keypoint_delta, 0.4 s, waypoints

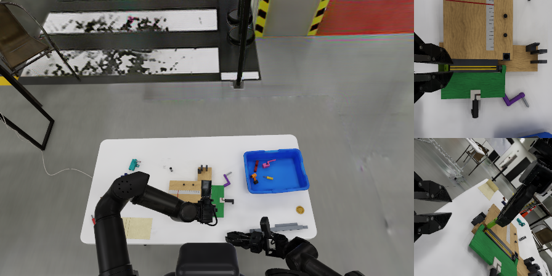R 74 1270 174, -91 37 20, 40 58 71, 20. L -23 1243 300, 2 97 26, 100 -1 -3, 14. Camera 1339, -2 87 49, 100 2 0

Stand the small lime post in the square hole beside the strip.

R500500500498498497502503503 L500509500486501500513501499
